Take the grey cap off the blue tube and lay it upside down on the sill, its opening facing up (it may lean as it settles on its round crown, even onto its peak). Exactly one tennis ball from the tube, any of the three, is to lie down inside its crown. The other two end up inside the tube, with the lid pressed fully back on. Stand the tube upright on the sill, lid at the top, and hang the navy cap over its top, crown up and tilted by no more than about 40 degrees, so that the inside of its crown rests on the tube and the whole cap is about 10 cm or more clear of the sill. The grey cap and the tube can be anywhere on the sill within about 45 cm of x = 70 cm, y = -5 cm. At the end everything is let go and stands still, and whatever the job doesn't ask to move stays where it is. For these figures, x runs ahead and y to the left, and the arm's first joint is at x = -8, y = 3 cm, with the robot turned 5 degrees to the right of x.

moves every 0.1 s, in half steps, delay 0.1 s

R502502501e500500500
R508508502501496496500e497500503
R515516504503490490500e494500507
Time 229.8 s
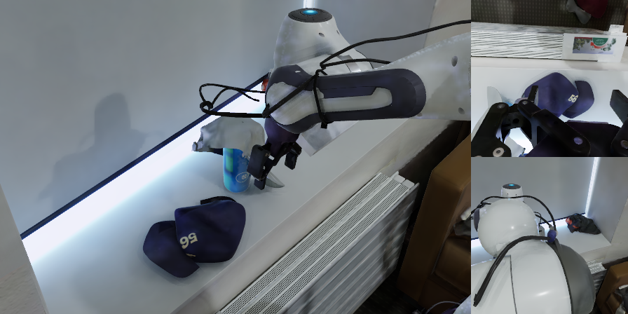C542 R519693446489599498431491428088e602595361

R524528509505482483500e490500512
R536538512507474477500e487500517
R546548513508468471500e484500520
R556554516510462465500e481500524
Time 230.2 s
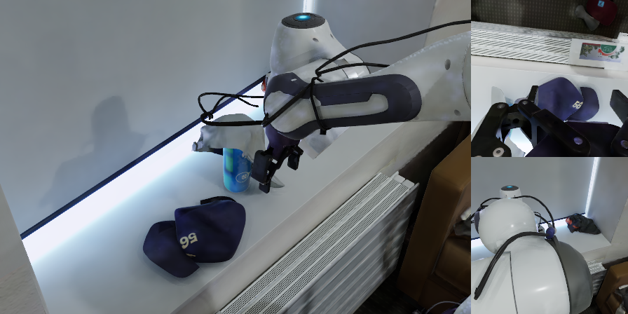C542 R523697448498600501438499422088e600595363

R563556520510456459500e480500527
R568558526509450455500e475502530
R572556531507444452500e472502534
R574554538507438448500e469504535
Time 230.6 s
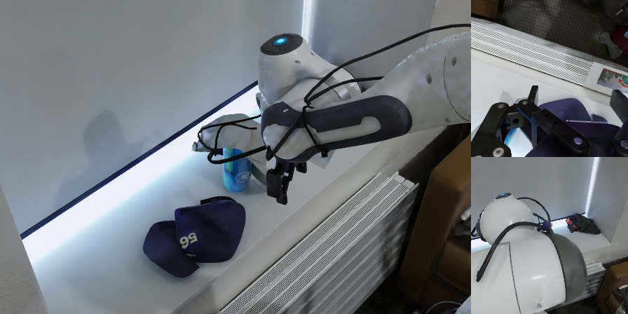C542 R532706452518598509459516410088e597595367

R575552542506434443500e467504536
R574546548507432440500e464506538
R570542553505428437500e462508539
R565536558504426435500e460510538
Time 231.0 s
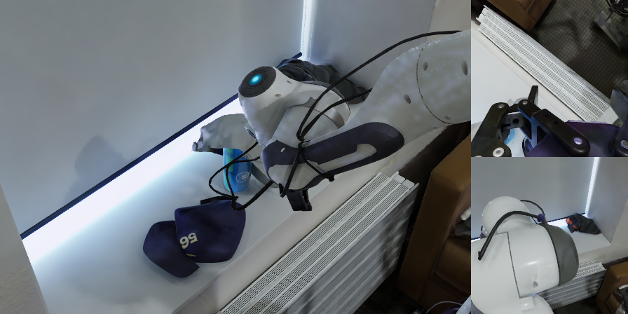C542 R542713460540589524497527404088e591596372

R555530562502424434500e458512538
R546524565501422432500e458512538
R533518568499422429500e456514537
R518514568500420427500e453516534
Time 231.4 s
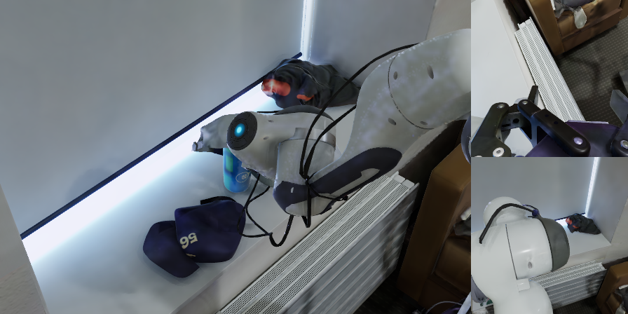C542 R550718470554572544542523412088e585598378

R502512565500420427500e451518534
R487510561500420427500e449520531
R477510558500422427500e450520529
R466512555502424428500e452522528
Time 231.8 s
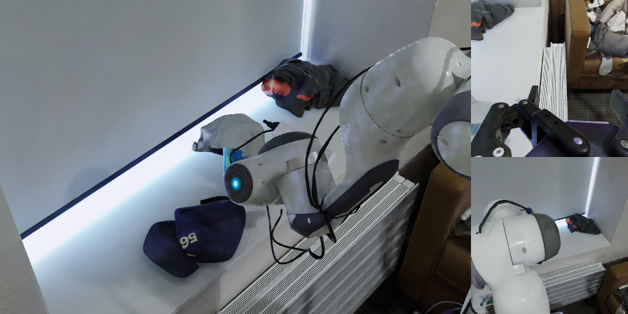C542 R548721479552552567578501438088e578601383

R457514550501426430500e453524526
R447518541503428432500e454524524
R439520532502430434500e455524520
R435522523504432437500e458524517
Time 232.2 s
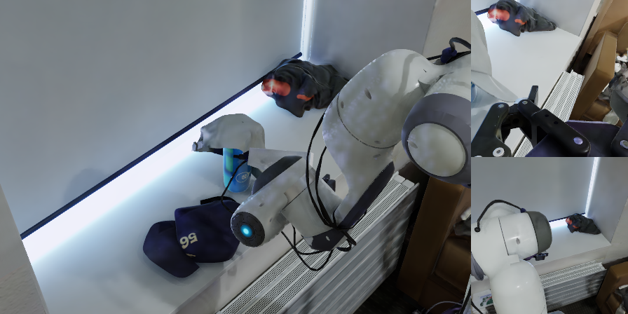C542 R541724486537536586592473471088e571604387

R434522514504436441500e460522516
R433524508505440445500e465522513
R437524501506446450500e468520512
R440524498507450454500e471518508
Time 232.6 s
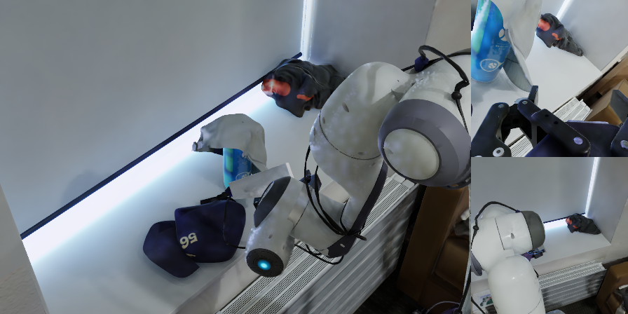C542 R530729488517527595586449500088e566608390

R446522493506456458500e473516507
R453520491506462464500e478514504
R461516491506468471500e482510503
R471510492505474476500e487508501
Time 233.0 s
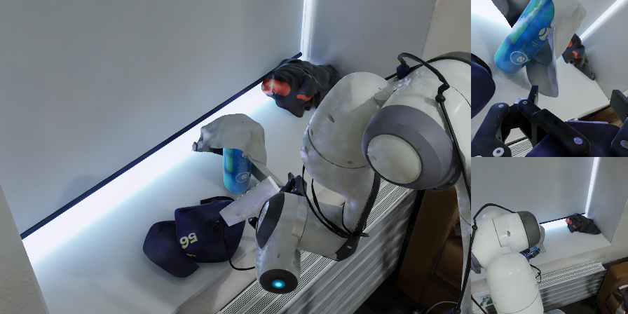C542 R522734486501524597574435515088e562610391

R483504493504482485500e492504498
R493498496503488488500e497500497
R497494497504492493500
R501492498504496495500
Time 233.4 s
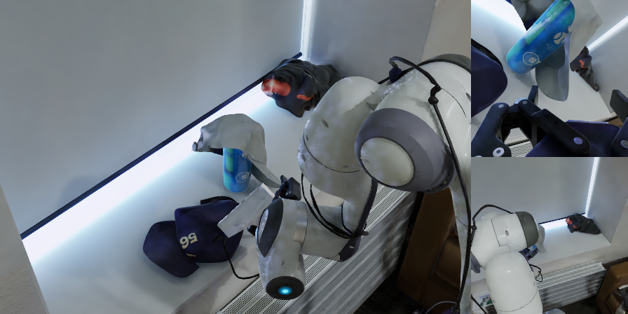C542 R520735486496524597569431520088e560611392

R501492498503496497500
R502492499
R502494499
R502494499
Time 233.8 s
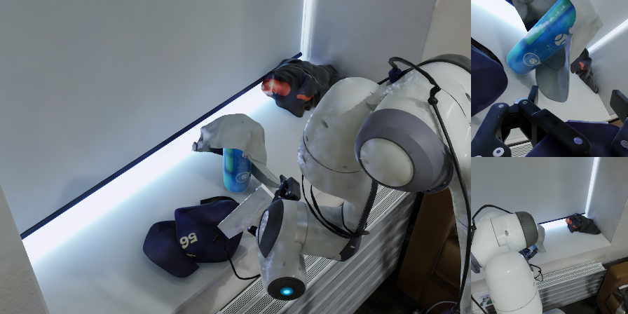C542 R520735486495523597568430520088e560611391

R501494498
R501496498
R500496500
R500496500
R500496500
R500496500
R500496500
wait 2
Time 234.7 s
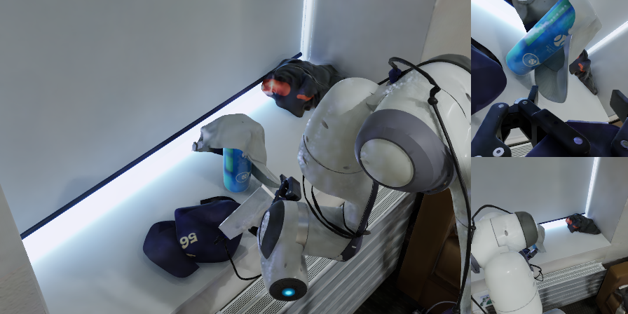C542 R520734486495522597568429520088e560611391

hold
hold
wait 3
R497508524499500498479
R497512547499500498479
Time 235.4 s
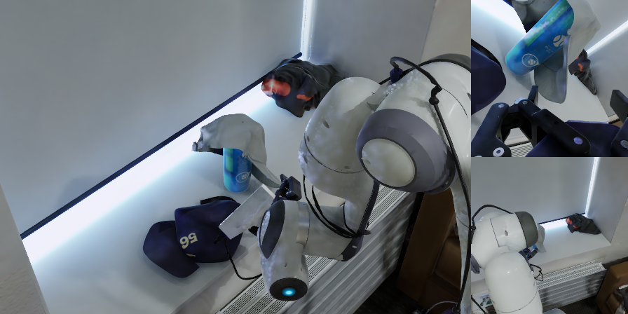C542 R520734486495522597568429520085e561611391

R493518569499500498463
R491528583496500499474
R488536580496502499482
R488540571496502499492
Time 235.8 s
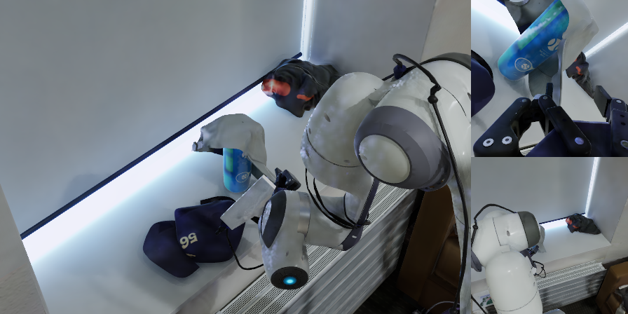C542 R521733494495521598567429519048e561612394

R484542564
R483542560
R485538546
R487534532
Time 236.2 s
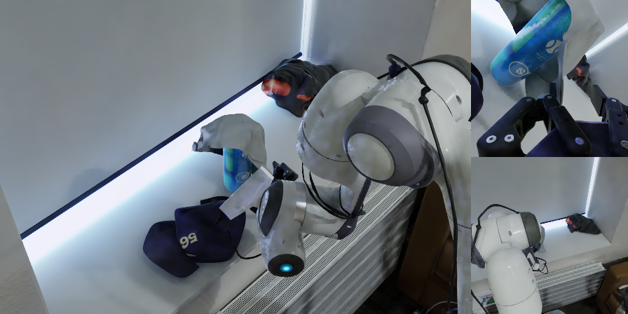C542 R520735501495521598567428519046e559615397

R488532520496500501460
R490530514496500501460
R490528512496500501460
R490526512496500501468
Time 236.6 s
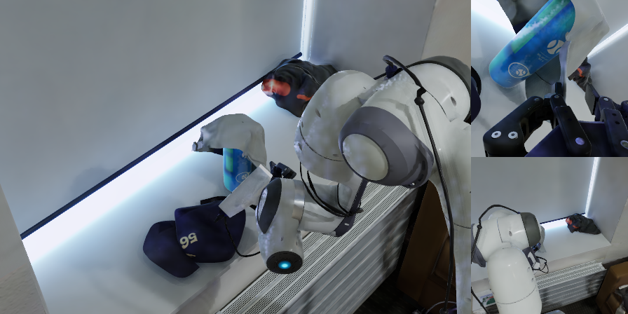C542 R520736502496522597567429519023e558616398

R492522512496500499478
R495518509498500499488
R496510505
R500508500
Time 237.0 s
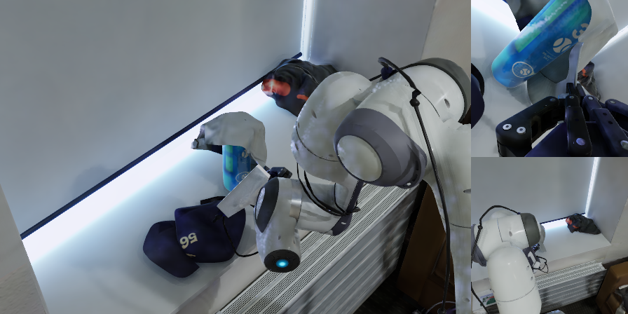C542 R518738504495523597567429520005e557618400

R501508496
R501508496
R501506496
R501506496
R501506496
R502490499
R504476501
R507450506
R509426511
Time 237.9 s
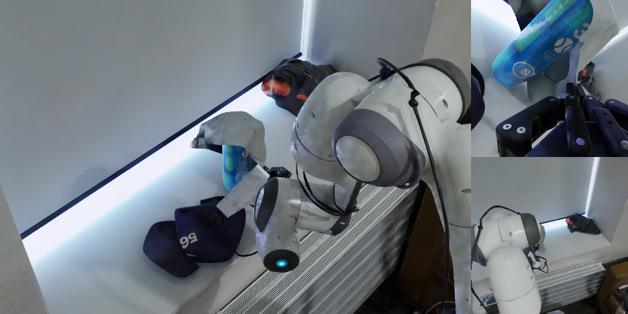C542 R518738504496523597567429520005e558617399

R513396518
R518370526
R515384519
R512410508
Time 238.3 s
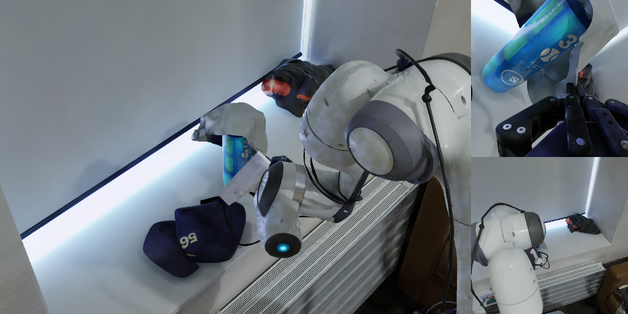C542 R519729508496525597567429522005e562614398

R511438497
R509458490
R507470490
R506474493
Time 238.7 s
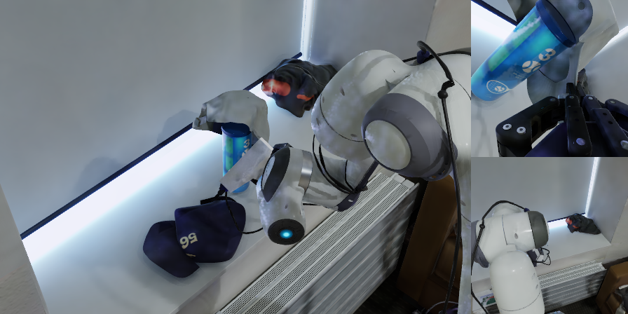C542 R520724508496525597567429521004e566610396

R503480497
R500486500
R498494501
hold
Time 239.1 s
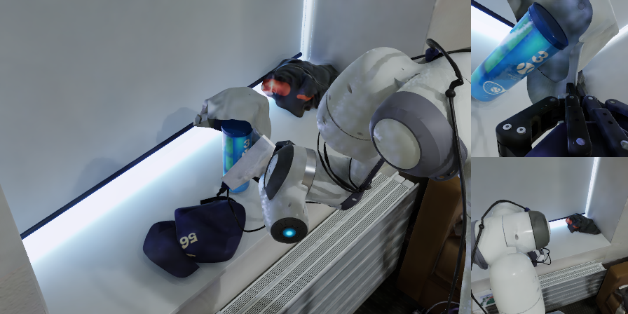C542 R521721507495524597567429521004e568609394

hold
R499502504
R499504504
R499504502
